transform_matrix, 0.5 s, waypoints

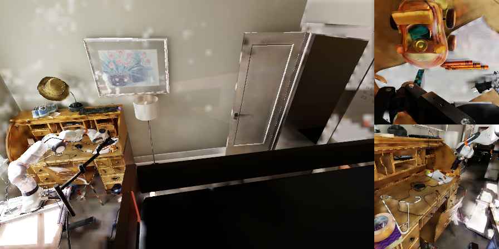R 502 -620 96, 44 3 -90, -29 95 -11, 84. Camera -1436 -919 1466, 79 -31 -53, -37 -93 0
matrix: -0.851 -0.290 0.438 0.502 -0.308 0.951 0.033 -0.620 -0.427 -0.106 -0.898 0.096; gripper: 0.084

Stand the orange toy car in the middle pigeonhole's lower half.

matrix: -0.845 -0.305 0.440 0.496 -0.332 0.943 0.016 -0.667 -0.420 -0.133 -0.898 0.080
